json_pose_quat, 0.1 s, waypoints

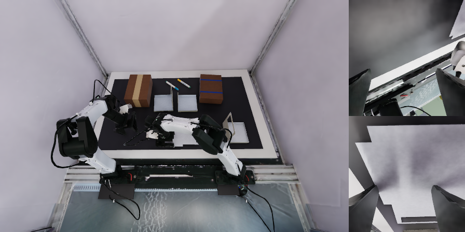R 209 26 15, 3 -3 -100, 100 0 3, 72. L 240 264 74, -3 -46 -89, -2 -89 46, 89. Camera -101 -15 855, 49 3 -87, 1 -100 -3
{"right": {"position": [0.209, 0.026, 0.015], "rotation": [0.021, 0.707, 0.707, -0.001], "gripper": 0.072}, "left": {"position": [0.240, 0.264, 0.074], "rotation": [0.238, 0.971, -0.015, -0.012], "gripper": 0.089}}

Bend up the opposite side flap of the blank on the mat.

{"right": {"position": [0.197, 0.021, 0.005], "rotation": [-0.024, 0.705, 0.707, -0.046], "gripper": 0.062}, "left": {"rotation": [0.240, 0.970, -0.020, -0.019], "gripper": 0.090}}
